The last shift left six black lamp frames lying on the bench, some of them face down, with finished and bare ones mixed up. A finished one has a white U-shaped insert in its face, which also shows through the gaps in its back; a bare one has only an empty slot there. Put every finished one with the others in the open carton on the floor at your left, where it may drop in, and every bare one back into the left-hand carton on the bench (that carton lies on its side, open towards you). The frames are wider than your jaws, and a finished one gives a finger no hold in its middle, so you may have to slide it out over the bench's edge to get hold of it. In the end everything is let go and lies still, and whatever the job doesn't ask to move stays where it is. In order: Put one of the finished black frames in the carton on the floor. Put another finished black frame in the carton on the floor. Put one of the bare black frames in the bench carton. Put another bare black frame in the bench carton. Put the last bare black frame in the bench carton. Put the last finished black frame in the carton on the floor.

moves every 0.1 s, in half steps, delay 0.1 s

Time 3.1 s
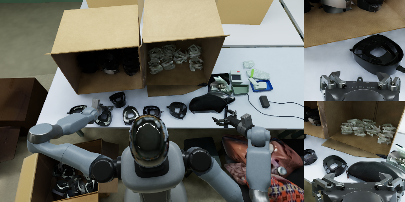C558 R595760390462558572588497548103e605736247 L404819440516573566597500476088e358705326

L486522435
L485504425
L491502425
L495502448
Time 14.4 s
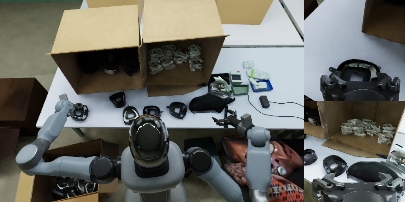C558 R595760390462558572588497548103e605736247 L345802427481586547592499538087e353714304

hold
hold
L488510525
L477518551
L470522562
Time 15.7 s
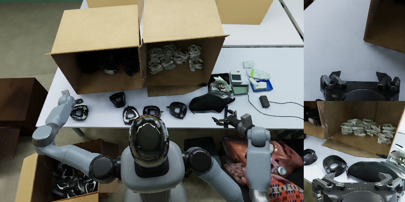C558 R595760390462558572588497548103e605736247 L338821445481586547592499539087e358716326

L526506437
L532496436
L538502434
L540502434
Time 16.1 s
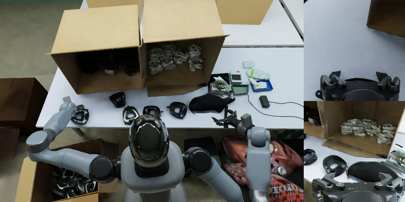C558 R595760390462558572588497548103e605736247 L342822432480586547592500539087e355714317

L538502432
L529500456
L519500477
L506452498502498496500
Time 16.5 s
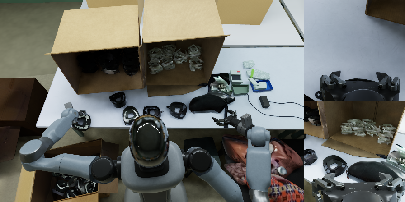C558 R595760390462558572588497548103e605736247 L347822423481586547592499538087e353713307

L498406506506494492500
L504402500517488483500
L515432477521486477500
L521464453522484475500
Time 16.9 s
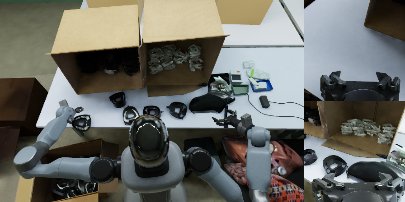C558 R595760390462558572588497548103e605736247 L347808421485584551589489544087e352712298

L531472452524484473500
L533482446522484473500
L532486444522482473500
L534488444520482473500
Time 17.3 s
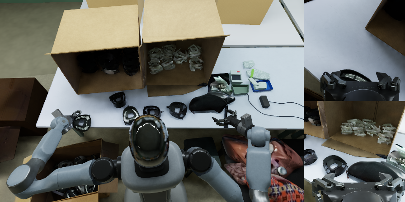C558 R595760390462558572588497548103e605736247 L351801410493576565577462552087e354714276

L532488442520484471500
L531486446522484473500
L528490442522482473500
L531492446522484473500e541520416
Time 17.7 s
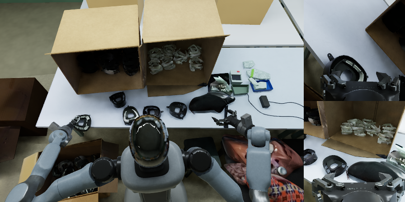C558 R595760390462558572588497548103e605736247 L356798399498565576561440552087e360716258

L525494447520482473500e543522421
L518504463522482471500
L512516471522482473500
L497540478520480473500
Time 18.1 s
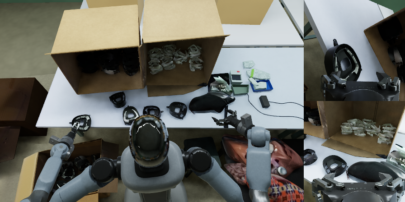C558 R595760390462558572588497548103e605736247 L359800390500553585541423548087e366719247

L489550487522482473500
L483560491520482473500
L480562493520480475500
L488538497511488487500
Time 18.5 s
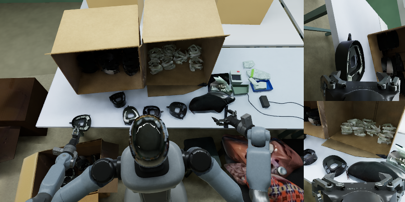C558 R595760390462558572588497548103e605736247 L357810387497539592518410539087e366724248

L490532505511490487500
L489526515517488481500
L490532507511488485500
L489516515506492492500e516548497
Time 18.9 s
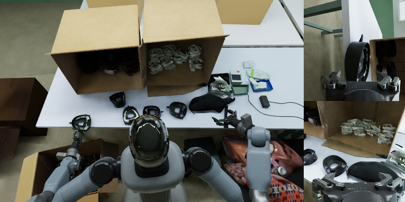C558 R595760390462558572588497548103e605736247 L356817388494532594506406533087e366732251

L493506522506494494500e518548493
L493502522506496494500
L497504518504498494500
L495504516504496496500
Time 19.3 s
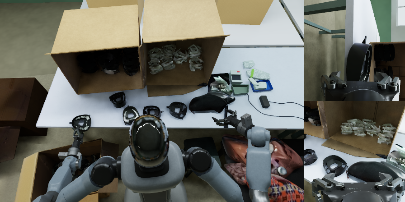C558 R595760390462558572588497548103e605736247 L355818392493529595502405530087e368738251

L497502516504496496500e518536495
L497502514502496496500e520538493
L495502514502496496500
L495498510
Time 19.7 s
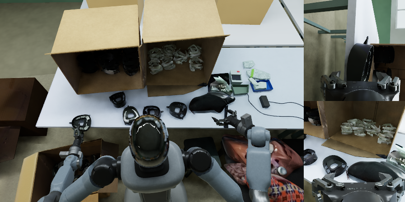C558 R595760390462558572588497548103e605736247 L355819395492528596499404528087e370743251

hold
hold
hold
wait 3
L500500500500500500460
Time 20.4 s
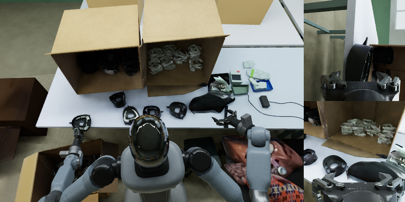C558 R595760390462558572588497548103e605736247 L354819395491527596498404527087e370745251

L500500500500500500460
L500500500500500500460
L500500500500500500460
L502500500500500500460
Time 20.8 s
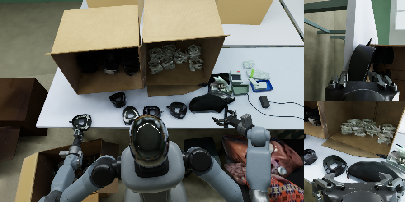C558 R595760390462558572588497548103e605736247 L354819395491527596498404527041e370745251

L502500500500500500460
L500500500500500500460
L500500500500500500460
L500482500
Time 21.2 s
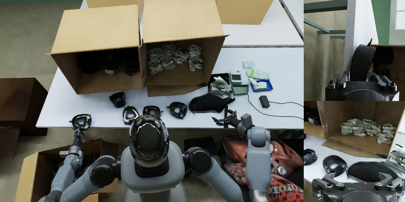C558 R595760390462558572588497548103e605736247 L354819395491527596498404527041e370744251

L500466500
L495454482494502500490
L490452461486502499490e513452453
L487472445480502501490e523458445
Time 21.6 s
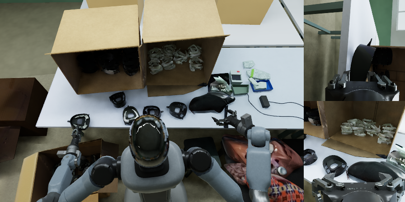C558 R595760390462558572588497548103e605736247 L352812391492533594497406533041e371738246

L486488437478502499490
L482498433476502499490
L480498435476502499490
L480500435476502499490e530478462
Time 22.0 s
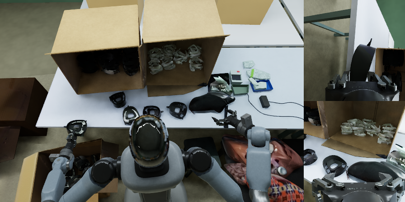C558 R595760390462558572588497548103e605736247 L349811378493549587496413549041e375730237

L478498435478502501490e532486462
L478496435478500501490
L480498435476502499490
L480498435476502499490
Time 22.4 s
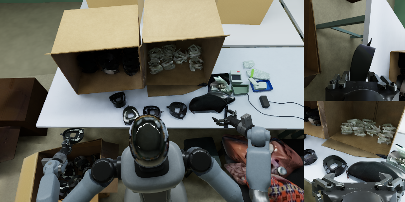C558 R595760390462558572588497548103e605736247 L345812364495564577496423563041e380725231

L476500434476502501490e519488479
L480500439478502499490e519496481
L481496453484500499490
L482498461486500501490
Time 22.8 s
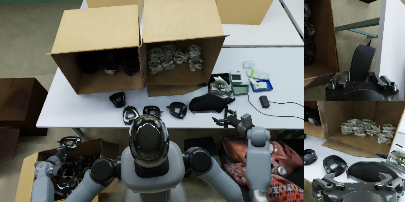C558 R595760390462558572588497548103e605736247 L341812352496575566496434575041e383721228

L490500475492500502490
L491498481494500500490e506506494
L491500479492500500490e508510495
L487496483494500500490
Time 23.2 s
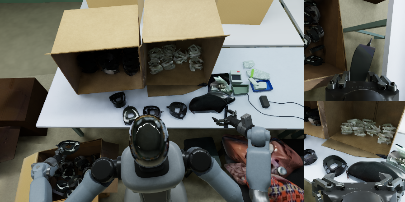C558 R595760390462558572588497548103e605736247 L339813347496579561496439579040e384720227

L493496488496500500490
L491500485494500500490
L493500484
L493500486494500502490e504508496
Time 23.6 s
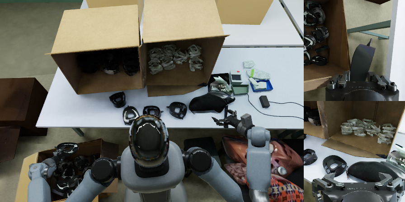C558 R595760390462558572588497548103e605736247 L338813344497581558496442581040e384720227

L493500486e506510496
L496494498
L498496502
hold
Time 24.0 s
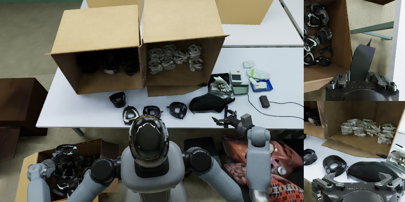C558 R595760390462558572588497548103e605736247 L337813342496582556496443582040e385721226

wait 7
L500494500500500500536
L500488500500500500536
L502492498498502500533
L502500496498500498515
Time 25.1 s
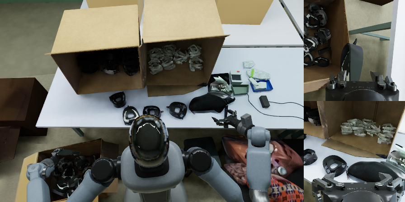C558 R595760390462558572588497548103e605736247 L337811343496582557497443582072e385721226

L502502496
L500504494
L500504494
L500504494
